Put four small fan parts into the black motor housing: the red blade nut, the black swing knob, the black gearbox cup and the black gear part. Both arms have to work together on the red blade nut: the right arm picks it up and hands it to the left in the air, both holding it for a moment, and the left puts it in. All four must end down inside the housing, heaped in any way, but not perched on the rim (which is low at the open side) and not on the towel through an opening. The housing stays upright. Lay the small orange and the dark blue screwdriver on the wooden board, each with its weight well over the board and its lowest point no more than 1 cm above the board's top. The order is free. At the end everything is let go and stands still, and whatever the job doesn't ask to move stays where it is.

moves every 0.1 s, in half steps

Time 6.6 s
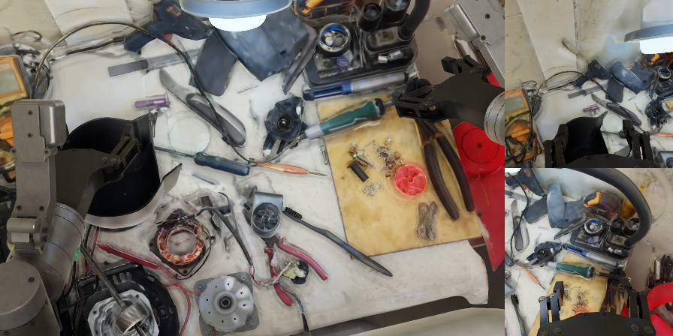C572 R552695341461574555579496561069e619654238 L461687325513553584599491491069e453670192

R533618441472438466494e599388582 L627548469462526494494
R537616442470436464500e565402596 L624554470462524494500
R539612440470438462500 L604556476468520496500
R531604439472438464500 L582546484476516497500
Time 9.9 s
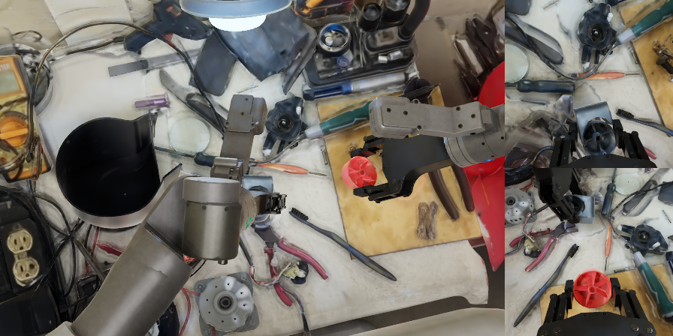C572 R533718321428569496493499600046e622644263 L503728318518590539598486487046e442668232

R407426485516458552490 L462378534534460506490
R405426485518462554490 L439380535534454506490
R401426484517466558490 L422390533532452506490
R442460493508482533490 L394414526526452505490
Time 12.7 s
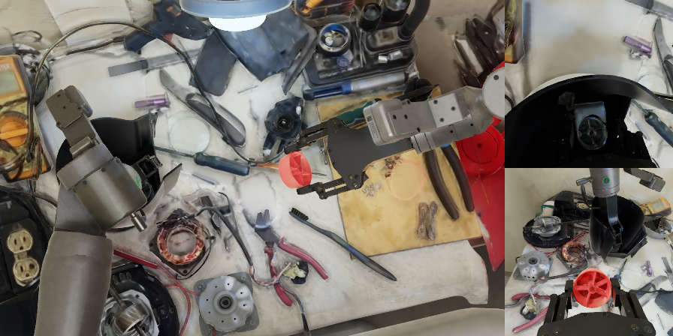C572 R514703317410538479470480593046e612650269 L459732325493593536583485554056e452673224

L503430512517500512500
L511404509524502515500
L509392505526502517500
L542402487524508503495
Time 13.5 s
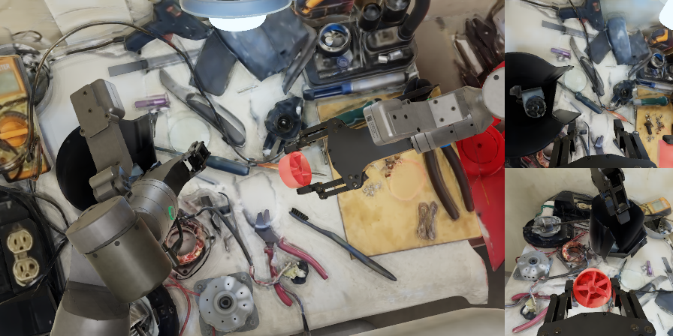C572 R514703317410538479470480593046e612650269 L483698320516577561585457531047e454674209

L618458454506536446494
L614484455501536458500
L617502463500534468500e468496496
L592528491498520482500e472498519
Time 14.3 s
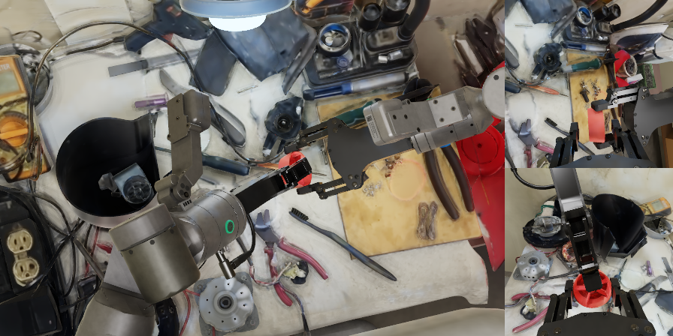C572 R514703317410538479470480593046e612650269 L515703318553566553574433510036e452673210

L509508505500502500460
L504500500500500500471
L502500500500500500484e489498505
L502500500500500500484e489498505
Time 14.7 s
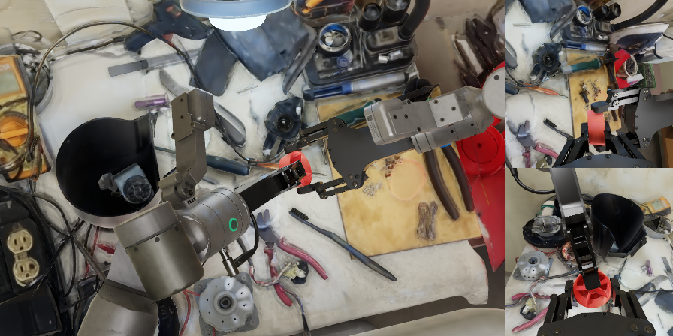C572 R514703317410538479470480593046e613650269 L515704319553566553574433510017e451673211

L502500500500502500484
hold
hold
hold
hold
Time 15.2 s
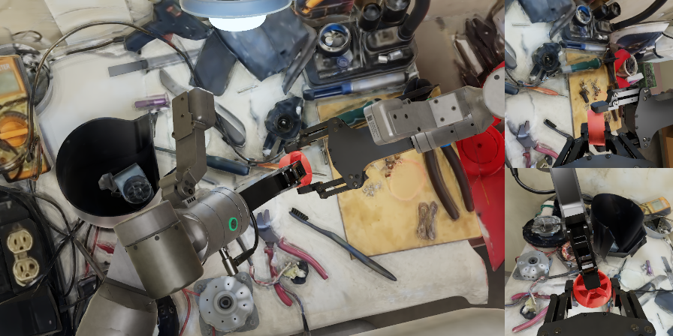C572 R514703317410538479470480593046e613650269 L515704319553566553574433510017e451673212

hold
hold
R500498500500500500517
R500498500500500500517
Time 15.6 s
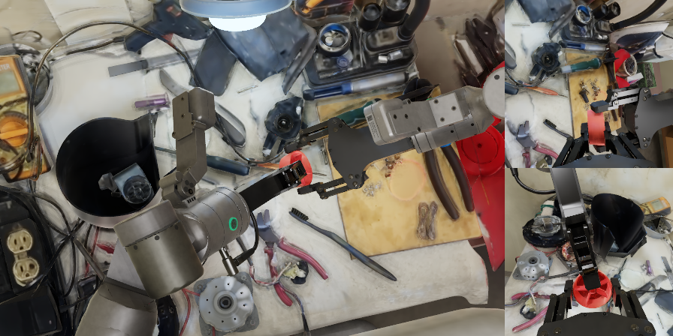C572 R514703317410538479470480593052e613650269 L516704319553566553573433510017e451673212

R500498500500500500514
hold
R527490507 L478478481
R553480512 L458454463
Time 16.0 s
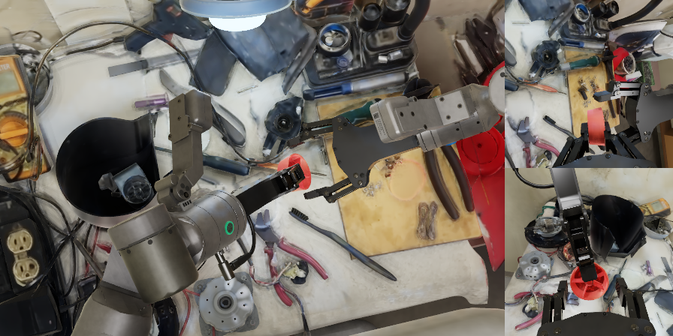C572 R517702318410538479470480593061e614649268 L514701316554566552573433510017e450673211

R541516527494520479479 L407466489505482529490
R518558532487538458479 L365490520510466556490
R503584525486544452473e515490494 L361492532511462560490
R499598528486544448483e494504503 L365496534511462558490
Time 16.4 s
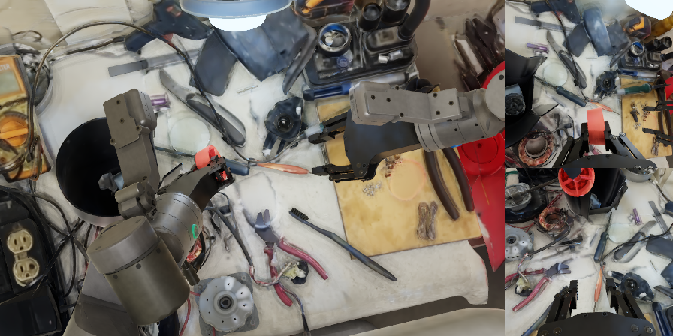C572 R521715326422563499495495600032e618646267 L486698320512575565589463527017e449673209

R495604526486544446487 L367494537505462559490
R484600532490546450495 L365498534499462562490e543508541
R484558514493524473500 L371494535491464559490e583510550
R488512501499504494500 L374500525480462554490
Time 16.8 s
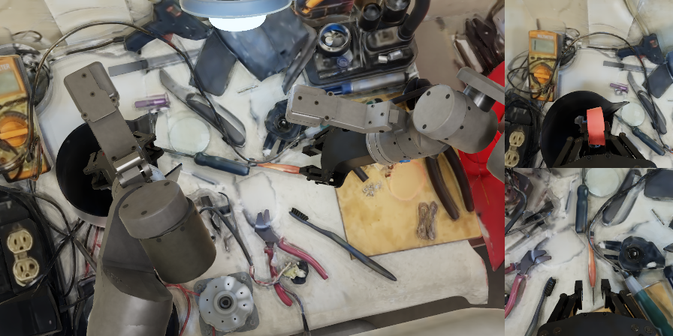C572 R519731330444582510518500598024e610651269 L456697327459570558585507552017e457674216

R501500506 L426500515487476529490
L487506505496494504490
hold
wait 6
R490522501 L498538498491500495490
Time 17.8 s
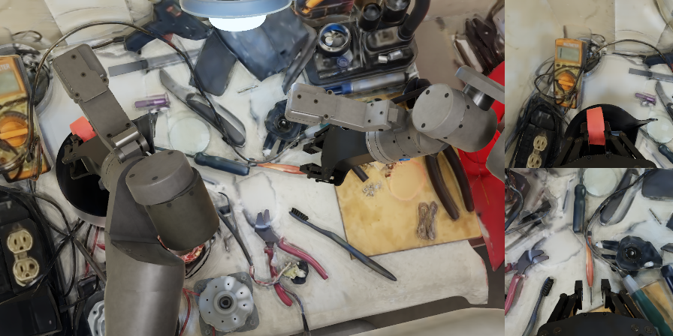C572 R519732331444582511518499598024e609652269 L450699328451570552581515556017e465674221

R480544502 L498574498479500491490
R478544499 L498590498475498489490
R482534502 L502586500477498487490
R485526504 L498580500479500489490
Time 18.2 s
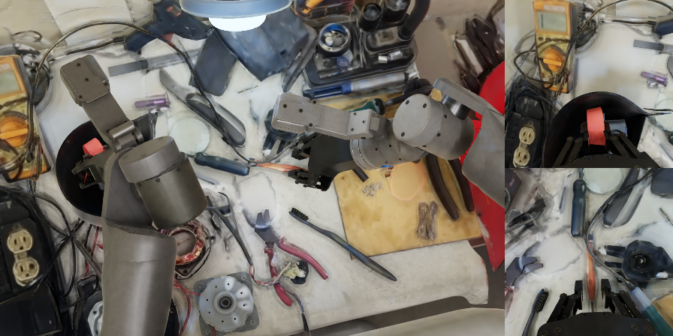C572 R516739331444582511518499598024e604654270 L450714327456580541582518554017e466673224

R488524501 L498574500481500492490
R492518501 L496566498481500492490e505494529
R494514501 L495560495481500490490
R496510502500500502476 L494550497485498492490
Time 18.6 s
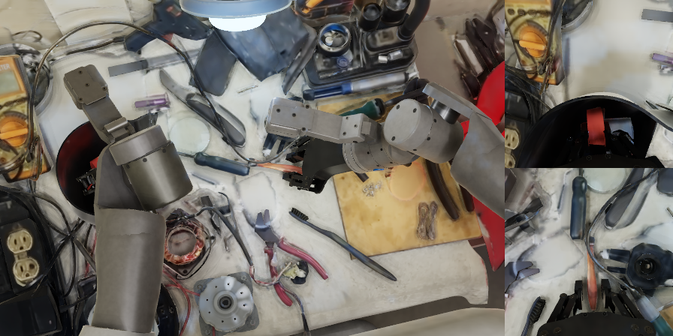C572 R514743331444582511518499598018e601656271 L449730326461588528583520551017e465672230

R498506500500500502476 L492540497491498495490
R498504500500500500488 L500522500496500496514
R498502500500500500494 L498508500498500500513
R507500491498502500494 L500500502500500500510e481500504
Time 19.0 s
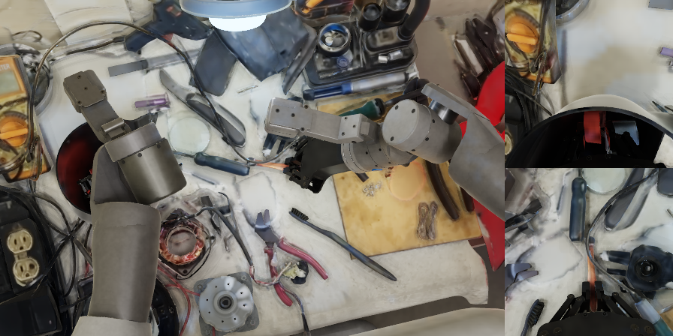C572 R514744331444582511518499598007e601656271 L449734326463590525584520551028e465672232

R516498484498502498494 Le479500504
R515498478 L502470504507502505500
R509496475 L511444507515500508500
R509492475 L517424506521500509500
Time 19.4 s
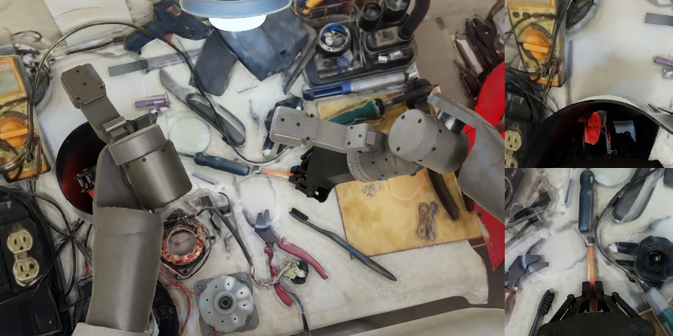C572 R516743327445583511519499598007e605655268 L448726327459586532583520553029e463672229

R513488479 L516412504523502509500
R524472485498506504494 L510406501525502509500
R536458486497514506494 L506406501525500511500
R564458500497522506494 L504406498525500511500
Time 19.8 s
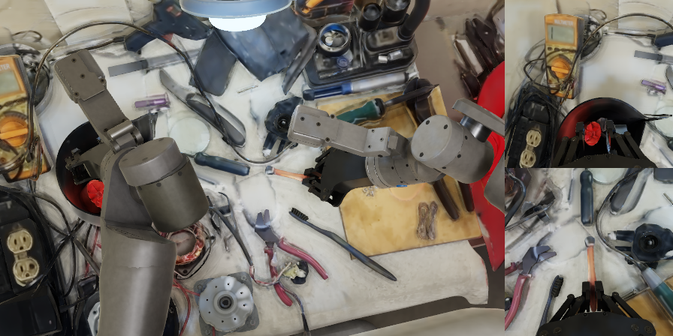C572 R521736325443581514526501597007e612653263 L449707328452575546581517556029e464674224

R584460506497528506494 L508406499525502511500
R607474519498538502494 L508448497513502506500
R614484522498542500494 L510490497
R619506518501540494494 L506504499e517500494
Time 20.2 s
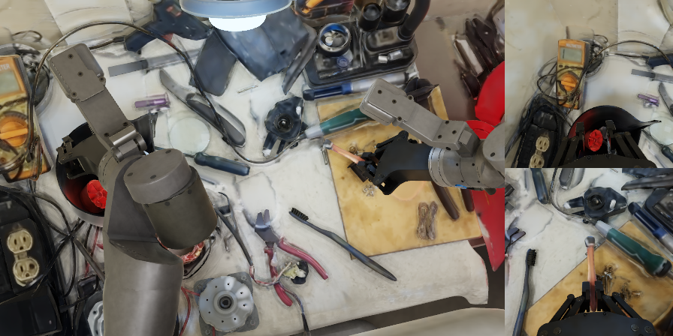C572 R539731329447580526548503588007e622648254 L449697328449568552580516557029e465674221

R619522514503536490494 L506502499e521500494
R568520500499520494494 L508504497
R523508495 L506502499
hold
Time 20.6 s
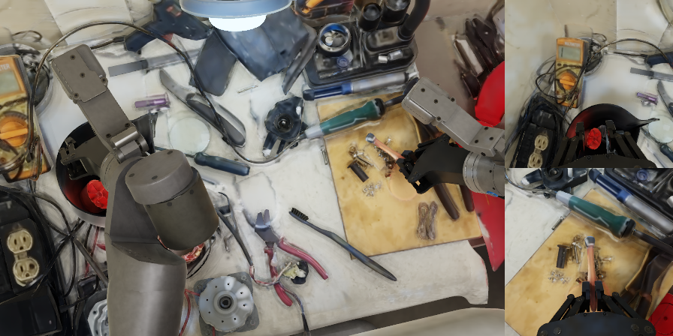C572 R554734331455582535561500579007e626646248 L450698328450569552581515557029e467674220

hold
hold
hold
hold
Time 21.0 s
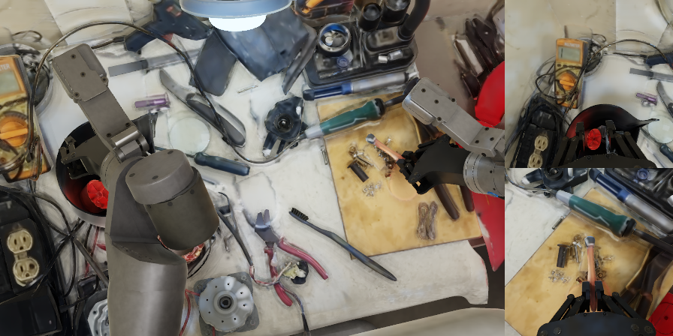C572 R554734331455582535561500579007e626646248 L450697328450569553581515557029e467674220

hold
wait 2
R498520500
R498540500
R498540498 L552514500498524498508
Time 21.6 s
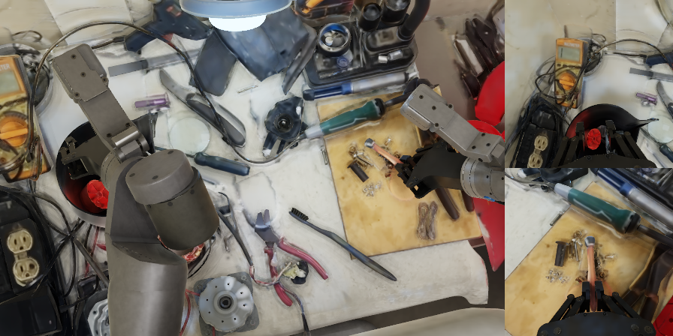C572 R554738331455582535561500579007e625648248 L450697328450569553581515557029e467674220

R498528502 L605528500496550496508
R498512504502500500514 L627536497495556495509
R498502502500500500514 L623534496493552495505
R500502500500500500511 L625536499493550495506
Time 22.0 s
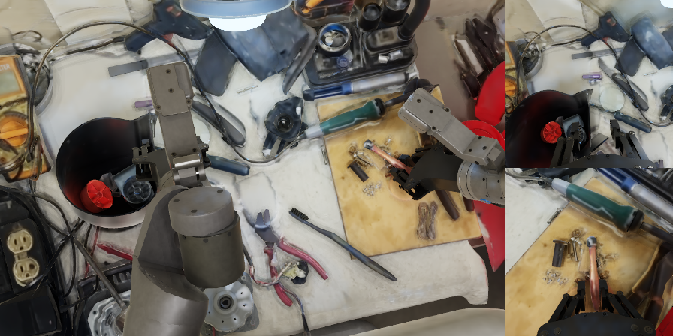C572 R554741331455582535561500579018e624649248 L478705328479573565597512519040e460674217

L621536502492548497500
R507478491500502500500 L621542500490550497505
R514456480500504500500 L619542502490550497500
R518448454498518498500 L615544501490550499506
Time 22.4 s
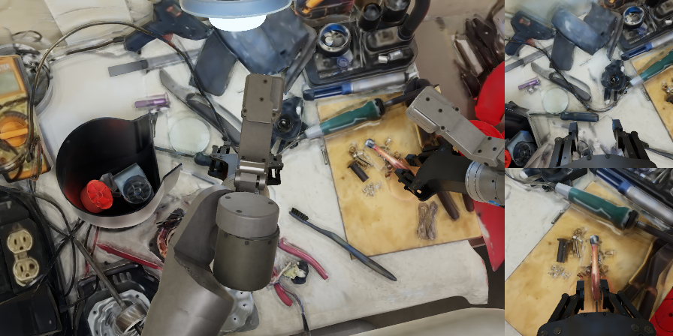C572 R556735329456582537565500576020e627646245 L504713328505578562598508482046e455673225

R512454429494530497500 L614546503490550499500e464478584
R507454410492528497500 L612548503490548499500e469470595
R511452409493526495500 L606550506492548499500
R510450413498516498500 L608552503494548497500
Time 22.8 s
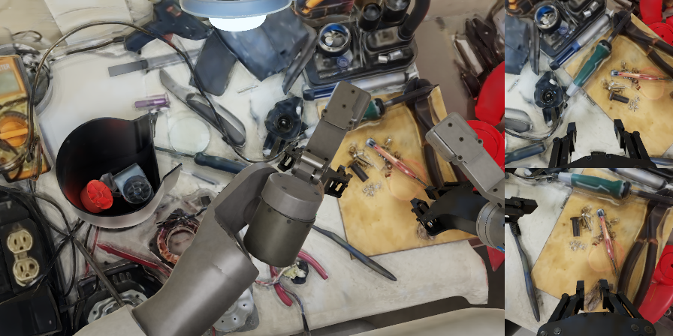C572 R558724313466584542579500562020e632640231 L529723327530581550586501448049e451667241

R510452417502510500500 L606552502496548498500
R508474449 L558532503498528500500
R503496478 L507510507500506502500
L496504504
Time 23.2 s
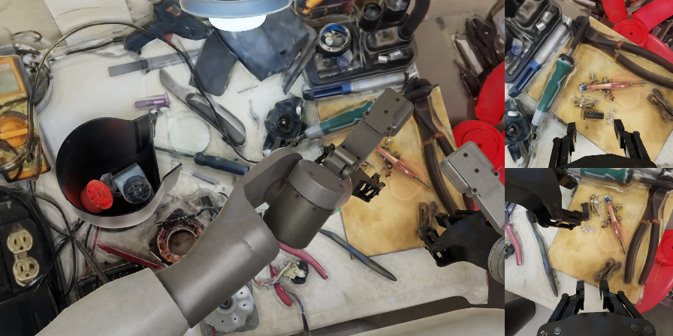C572 R559720304468584544581500559020e635635224 L540728327538582543576499435049e453663251

hold
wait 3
L507522505
L517546512
L515546512
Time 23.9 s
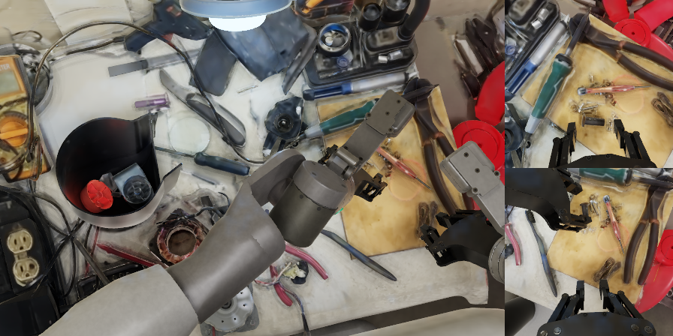C572 R559720304468584544581500559020e635635224 L542734329539582543576498435049e456663252

L509536511
L507528509
L507524507
L505520507
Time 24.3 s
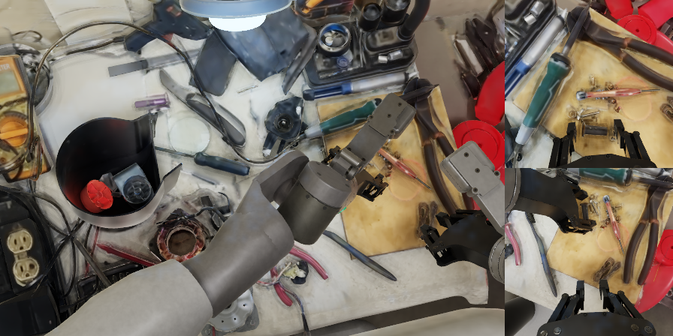C572 R559720304468584544581500559020e635635224 L544740331538582543576498435049e459662254

L505516507
L504508502502500502460
L502502500502500502460
L502502498500500500463e495494509
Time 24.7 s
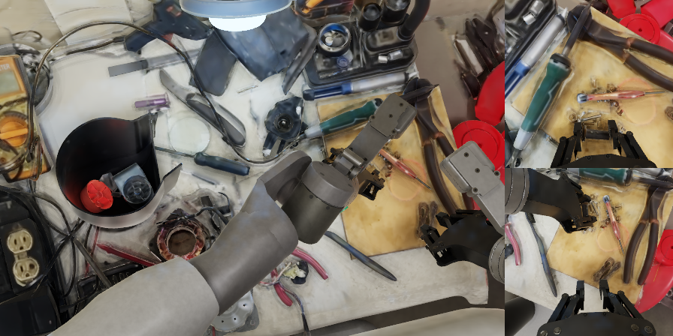C572 R559720304468584544581500559020e635635224 L544741331538582543576499435034e461662254

L500502498500502500467e495494509
L474480501504486504467
L454458501505468507467
L440444493506460503490
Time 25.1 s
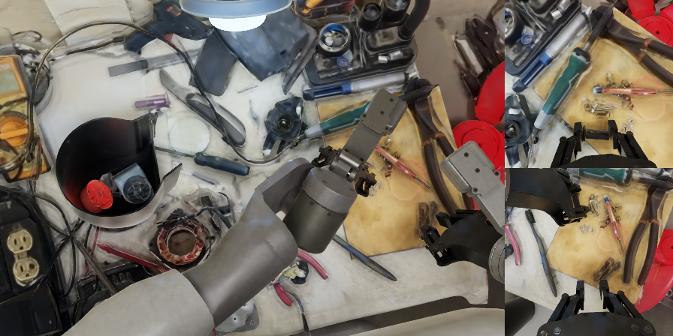C572 R559720304468584544581500559020e635635224 L537735332527581551585505448034e459664249

L420438495506458501490
L400440496508456501490
L389438499510456501490
L386442497508458499490
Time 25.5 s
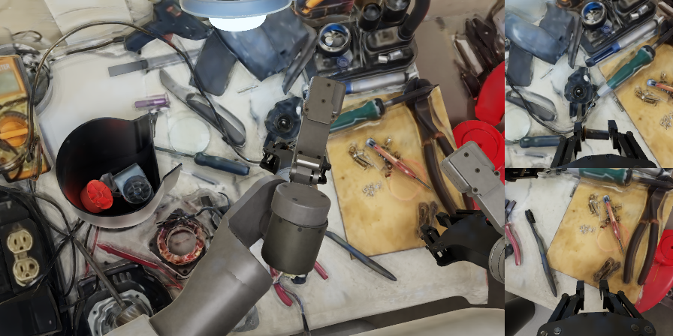C572 R559720304468584544581500559020e635635224 L515722333507578562597510478034e454670237

L383444498510458499490
L379446498510458501490
L382448496510460501490
L378450496510460503490
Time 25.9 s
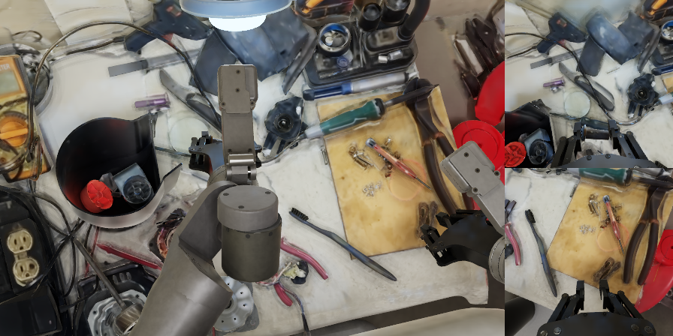C572 R559720304468584544581500559020e635635224 L488711333485572567599513509034e452672227

L378452494507460505490
L378452492507458505490e528508467
L378454492505456507490e545510473
L381464482499452510490
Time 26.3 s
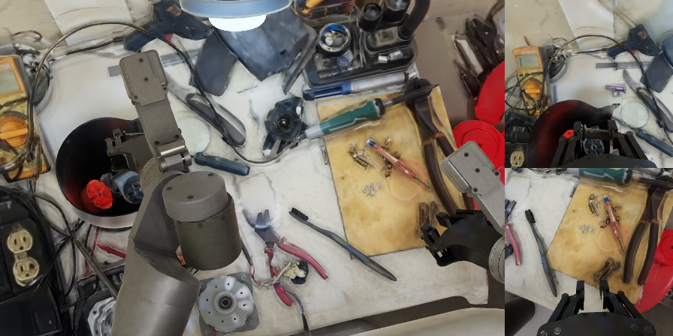C572 R559720304468584544581500559020e635635224 L464702331462568563592517536034e455673222

L379464482494450513490
L436480493497472508490e568500506
L493502495498492496490
L508506499
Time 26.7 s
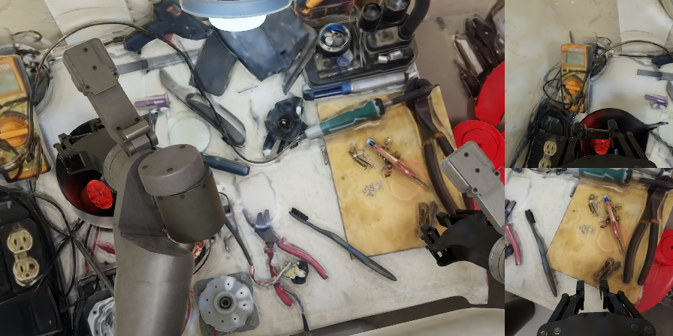C572 R559720304468584544581500559020e635635224 L448697329445566551580524555034e466674222

L506500503
L508500503
L508500503
L506498503
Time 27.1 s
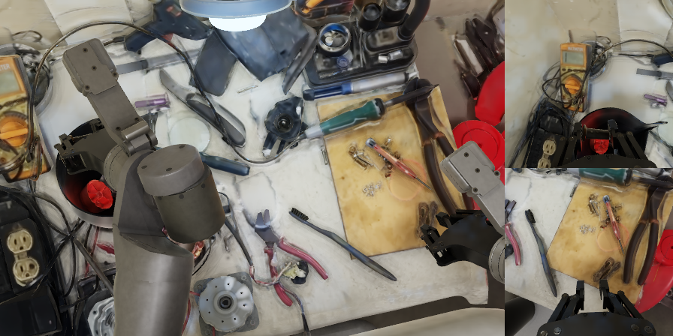C572 R559720304468584544581500559020e635635224 L448698329445566551580524555034e466674222

L506498503
hold
hold
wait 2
L500544500488500497490
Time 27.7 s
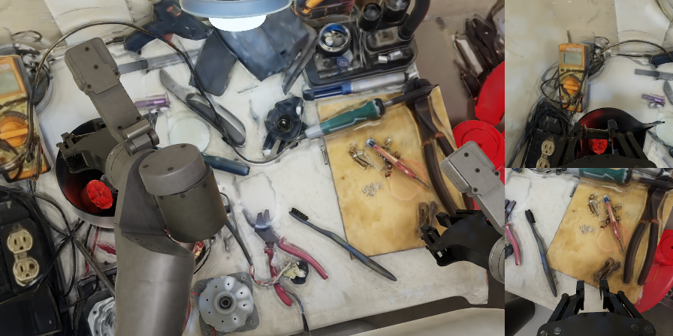C572 R559720304468584544581500559020e635635224 L449699329446567551581523554034e466673223

L500588498475500491490
L496604498471500491490
L494600497473498491490
R456506517500488500505 L494590497475498493490
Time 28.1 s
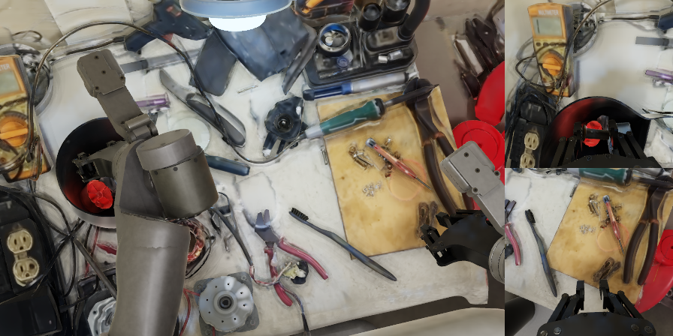C572 R558720305468584543580500560020e634636225 L450719329451579537582528549034e467672228

R413512536498478502505 L494582499475500493490
R383510555499472506506 L494566501481500494490
R376512564503472508500 L490554501485498494490
R371514565501472506500 L494530499492500497514
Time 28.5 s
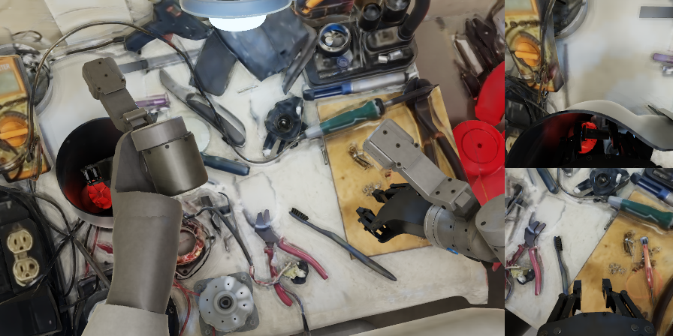C572 R537725314458584535567503574027e624649241 L449731329455585526584530546035e467671235

R369518565498470504500 L494510499498500500509
R365514569494468499505 L496502500500500500506
R369514567493468495505 L496502500
R369506565495466487500 L498468498507500505500
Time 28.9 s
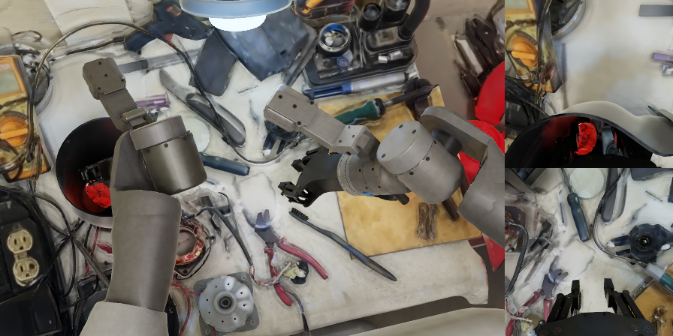C572 R511730325454587519548506587031e604656265 L449731329455585527584530546042e467671234

R376506558494466479500 L500434496517500508500
R378496548497466471500 L506408499527500509500e495512455
R388490541502464464500 L502398498529500509500e493510457
R433488524503478478500 L506410487530504498500
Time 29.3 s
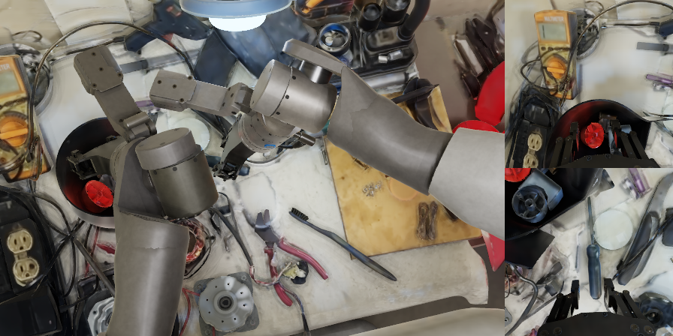C572 R488731332468595507527502596031e577650286 L449712329451576542582525551042e466673226

R480488516505494493500 L509426475530508485500
R506502503 L505434456529510475500
L502432448528510469500
Re501490508 L492460463514504482500
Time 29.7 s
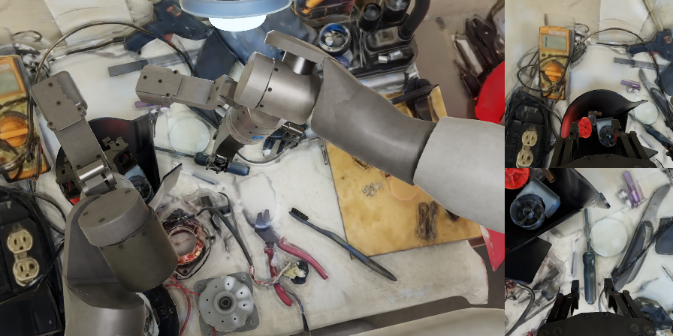C572 R487730333470595508526500596031e574648289 L451698322467573560588500548042e460674210

Re501490508 L490488485
R501496506
R498496502
hold
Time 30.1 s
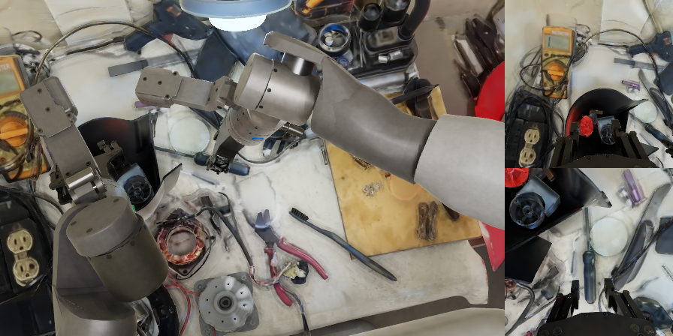C572 R488730333471595509526499597031e574647289 L451697321468573560588499548042e460674209

hold
hold
hold
hold
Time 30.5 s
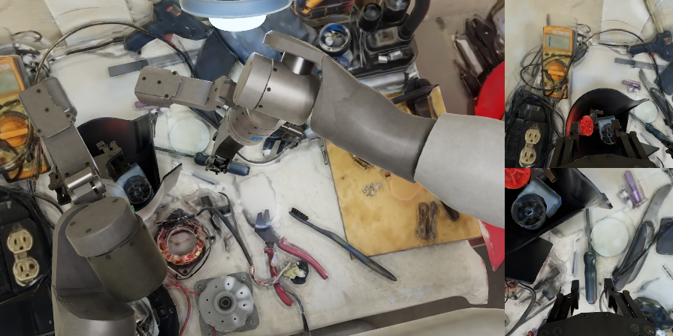C572 R487730333470595508526500597031e574647289 L451697321468573560588499548042e460674209

R496524502
R490548501
R490552497
R493544493
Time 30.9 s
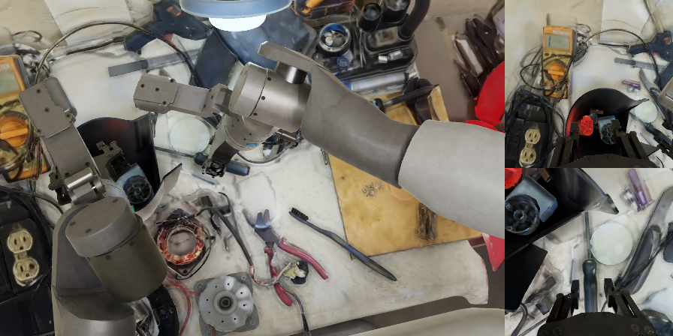C572 R485737334470595509526499597031e570648289 L451697321468573560588499548042e460674209

R494534497
R494532497
R496526496
R497520494
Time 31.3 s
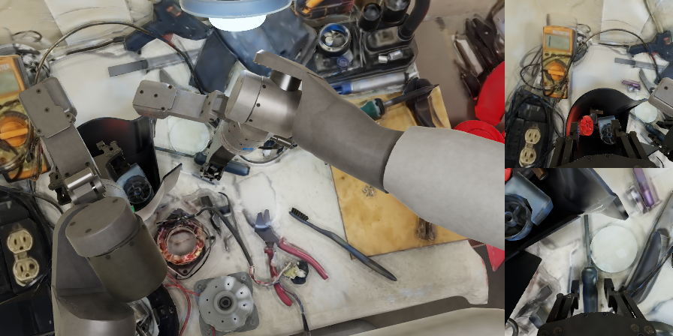C572 R484742335470595509526499597031e566649288 L451697321468573560588499548042e460674209

R499514494498500500468
R499508494498500500468
R501506494498500500481
R501504494498500500483
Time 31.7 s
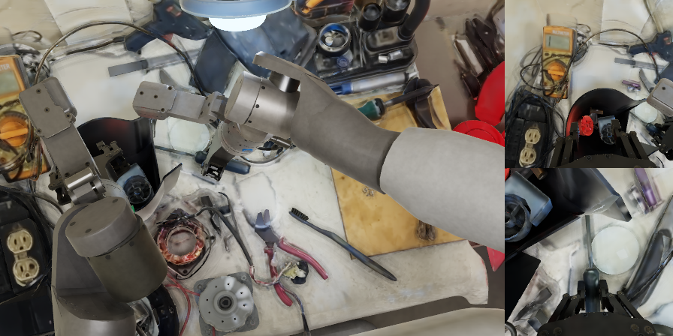C572 R484743335470595509526499597017e566649287 L451697321468573560588499548042e460674209

R510500487498500500483
R521494478498500500483
R527492477
R525490479
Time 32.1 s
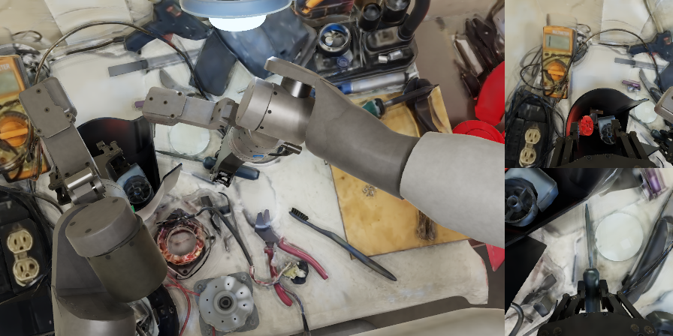C572 R488741331470595508526500597017e572650287 L451697321468573560588499548042e460674209

R529474477498508502490e555502496
R535458478498516504490e566506490
R562454485497516512490 L549506528487524507511
R582456488496516518490 L596512558474546515511
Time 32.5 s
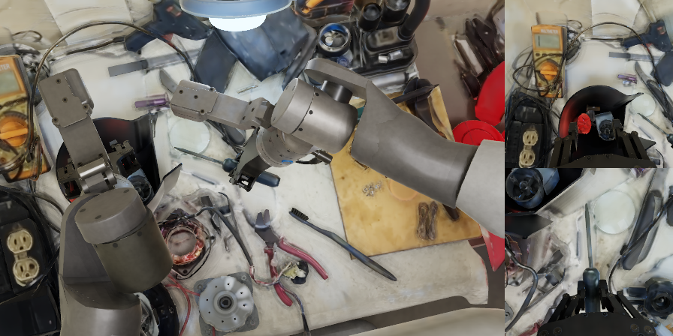C572 R498733328466593510535503594018e588651283 L457699324472577558593506537048e459674214

R611470497498518518490 L617514566475560523514
R616476493500518520490 L614520558477568527508e424478614
R626488491503524512490 L613534548478562530511
R627494485505530509490 L603534550486554537507
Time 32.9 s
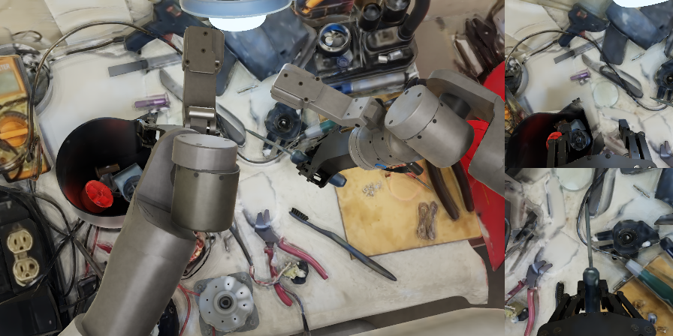C572 R519728329457589516547506588018e610649273 L478704333483582554597523497061e452671233

R624504472502538500490 L618546544491530521511
R625512464499544490490 L616552542497508508508
R602528456488548478490 L615568534510482485505e565482546
R588544452479552469490 L605576533521462472500e566490520
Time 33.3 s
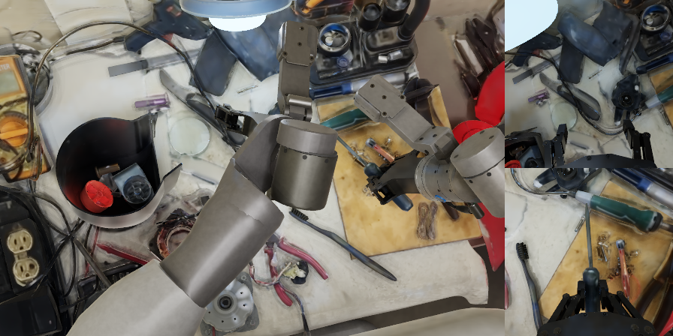C572 R544730324472592528573501569018e622649255 L503715342484582555596525491072e460665249

R536526468486528484490e482524478 L580580525531458463500
R504508486494506499490e507492511 L566578518539460456500
R505500507 L528554501521478476500
R502500502 L511524489
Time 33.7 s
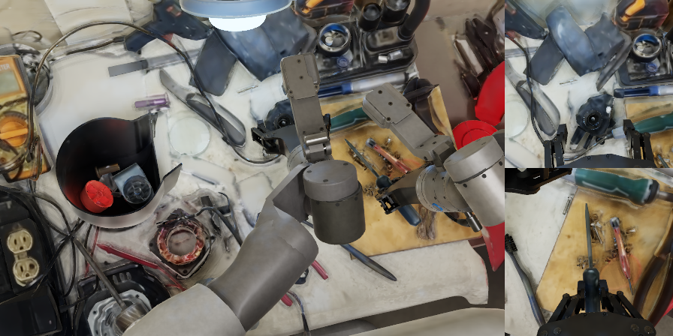C572 R549733320482595525580500560018e620651253 L515730346487572568598499519072e469667245

L504498500
L504498502
hold
hold
